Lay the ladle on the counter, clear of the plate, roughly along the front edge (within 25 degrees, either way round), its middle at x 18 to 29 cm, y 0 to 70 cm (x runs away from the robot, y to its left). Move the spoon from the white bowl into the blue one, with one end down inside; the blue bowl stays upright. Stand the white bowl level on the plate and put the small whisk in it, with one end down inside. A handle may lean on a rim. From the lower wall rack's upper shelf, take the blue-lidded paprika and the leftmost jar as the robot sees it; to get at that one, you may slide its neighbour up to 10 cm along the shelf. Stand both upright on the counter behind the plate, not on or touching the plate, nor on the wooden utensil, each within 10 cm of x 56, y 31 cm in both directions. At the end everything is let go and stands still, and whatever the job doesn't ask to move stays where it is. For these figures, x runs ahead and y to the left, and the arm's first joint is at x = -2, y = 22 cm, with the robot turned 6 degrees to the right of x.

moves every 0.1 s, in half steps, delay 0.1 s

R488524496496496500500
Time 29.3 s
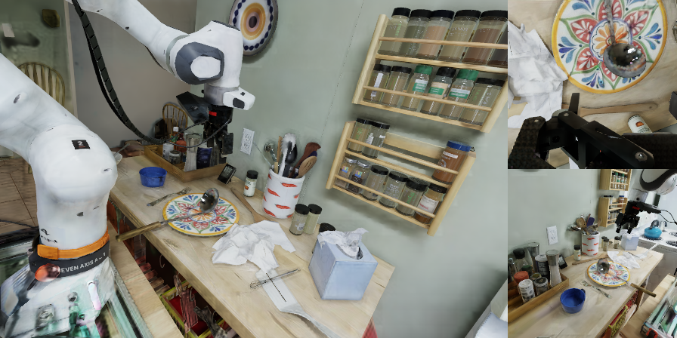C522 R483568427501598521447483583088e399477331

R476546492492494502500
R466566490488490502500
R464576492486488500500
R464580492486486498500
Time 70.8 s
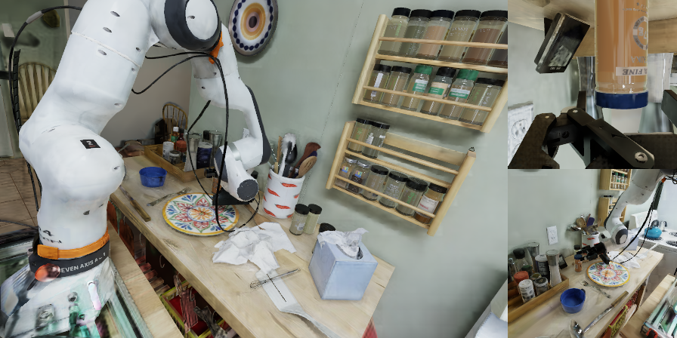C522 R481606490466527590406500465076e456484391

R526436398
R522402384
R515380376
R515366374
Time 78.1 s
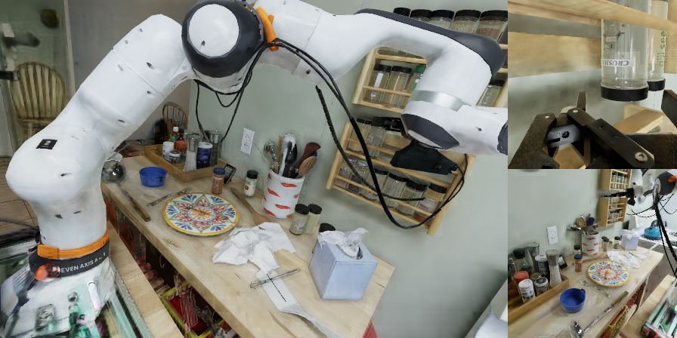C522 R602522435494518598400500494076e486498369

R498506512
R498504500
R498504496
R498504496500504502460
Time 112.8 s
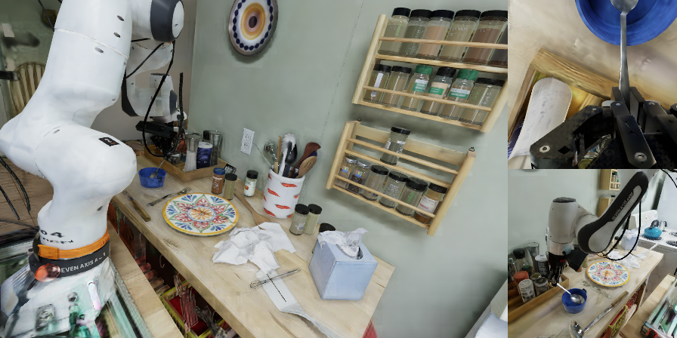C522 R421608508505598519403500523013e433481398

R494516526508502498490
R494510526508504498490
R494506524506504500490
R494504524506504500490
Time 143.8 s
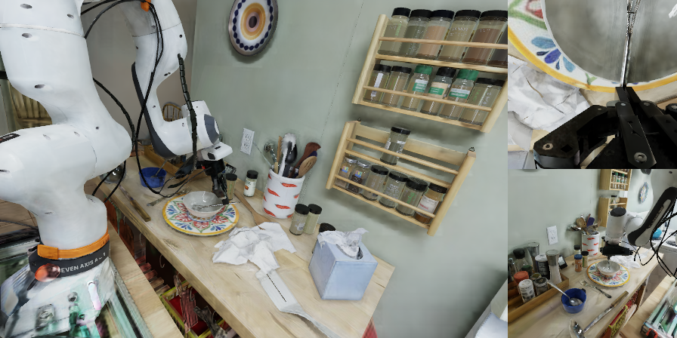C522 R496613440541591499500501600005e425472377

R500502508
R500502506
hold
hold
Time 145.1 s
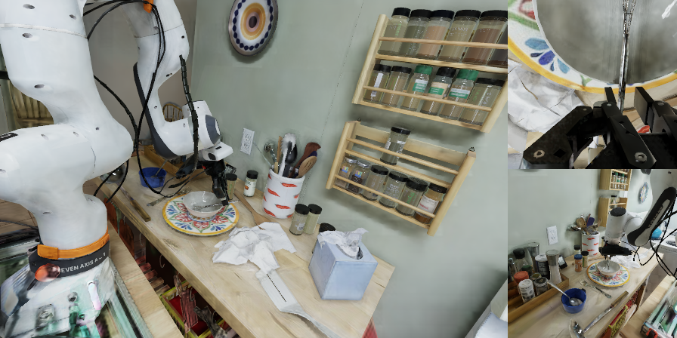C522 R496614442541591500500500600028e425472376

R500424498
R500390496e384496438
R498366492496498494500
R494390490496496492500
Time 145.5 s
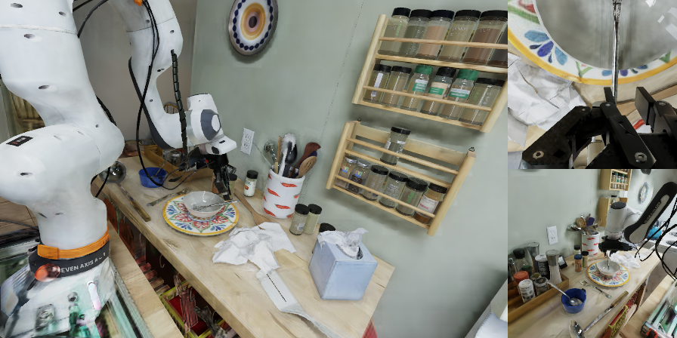C522 R497604443538593501501498600028e419471372

R492426486496496492500
R492466480494498496500
R494490474494500500500
R494500476494500502500
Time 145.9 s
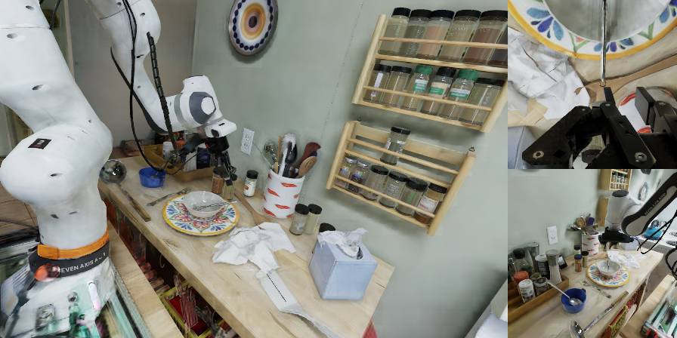C522 R496595444542591503499497600028e410471367

R494500480494500504500
R494498486
R494494492
R496494496
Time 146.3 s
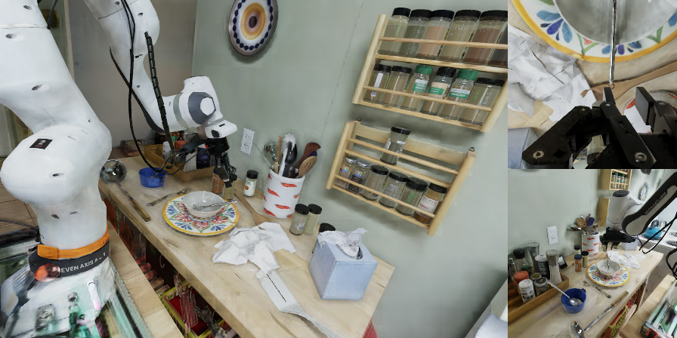C522 R496596442540592500500500600028e409471366

R498496498
hold
hold
hold
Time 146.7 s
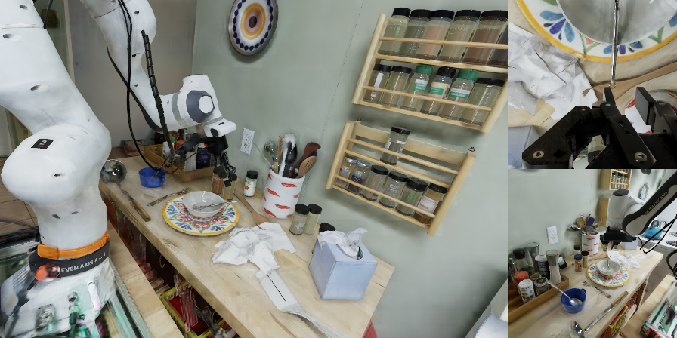C522 R495595441541591500499500600028e408472366

hold
hold
hold
hold
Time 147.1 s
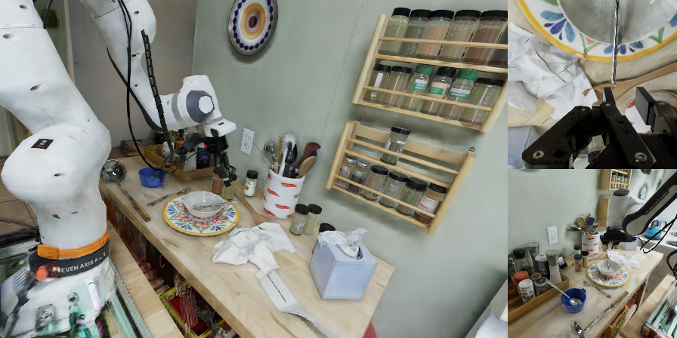C522 R496595441541591500499500600028e408472366

hold
hold
hold
hold
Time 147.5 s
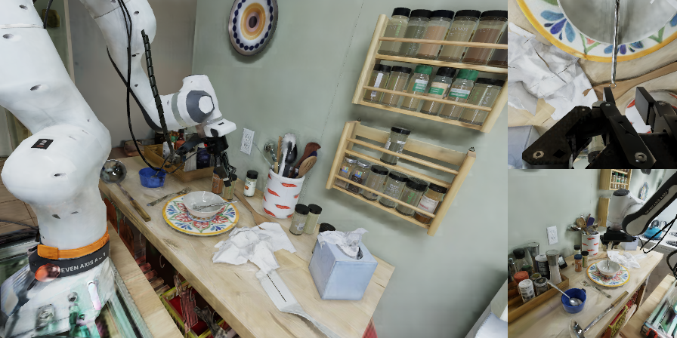C522 R496595441541591500499500600028e408472366

hold
hold
hold
hold
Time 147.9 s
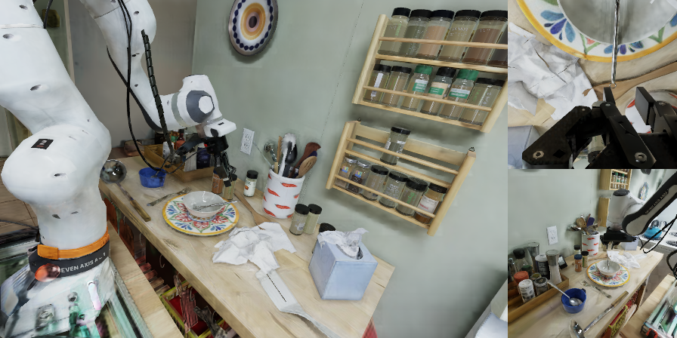C522 R496595441541591500499500600028e408472366

done
